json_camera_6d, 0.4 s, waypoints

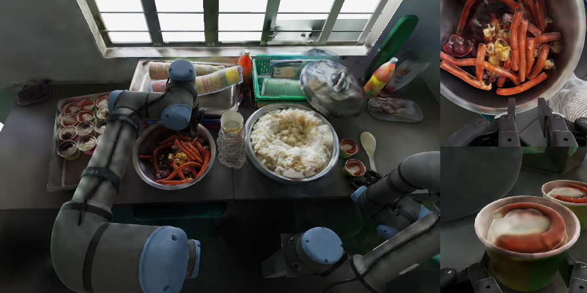R 618 123 1162, -50 -49 72, 85 -45 28, 65. L -110 -55 961, -1 51 86, 68 -63 39, 25. Camera 1081, 1 -52 -86
{"right": {"position": [0.618, 0.123, 1.162], "rotation": [-0.186, -0.748, -0.638, 0.845, -0.452, 0.284], "gripper": 0.065}, "left": {"position": [-0.110, -0.055, 0.961], "rotation": [-0.738, -0.583, 0.340, 0.675, -0.629, 0.386], "gripper": 0.025}}

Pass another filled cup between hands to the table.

{"right": {"position": [0.618, 0.128, 1.171], "rotation": [-0.186, -0.748, -0.637, 0.841, -0.457, 0.291], "gripper": 0.087}, "left": {"position": [-0.103, 0.007, 1.051], "rotation": [-0.739, -0.582, 0.340, 0.674, -0.630, 0.387], "gripper": 0.025}}
